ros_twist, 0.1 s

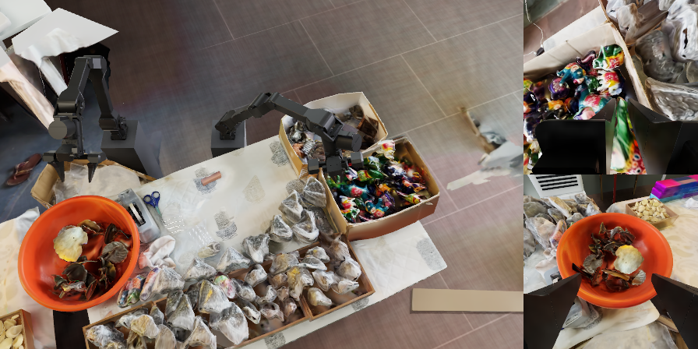R 354 -237 278, 77 -3 -64, -2 -100 1, 85. L 320 642 197, 46 26 -85, 3 -96 -27, 12. Camera 1001 381 1558, -46 0 -89, 0 100 -1

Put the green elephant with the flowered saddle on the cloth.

right_twist: {linear: {x: 0.000, y: 0.000, z: 0.000}, angular: {x: 0.00, y: 0.00, z: 0.00}}
right_gripper: {position: 0.085}
left_twist: {linear: {x: -0.033, y: -0.108, z: 0.066}, angular: {x: -0.15, y: -0.22, z: 0.37}}
left_gripper: {position: 0.000}
